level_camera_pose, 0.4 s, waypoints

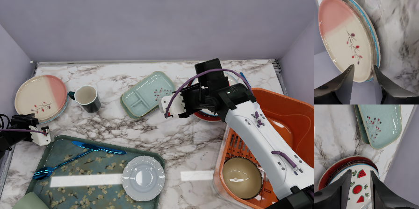R 93 613 333, -52 79 34, -28 -53 80, 31. L -467 720 300, 29 65 70, 1 73 -69, 32. Camera 772, 0 89 45, 100 0 0
R523653333448579534472447580031 L383680325529565570501573431032

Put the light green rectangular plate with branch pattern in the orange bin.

R505674344441574532449435557031 L383680325529565570501573431031
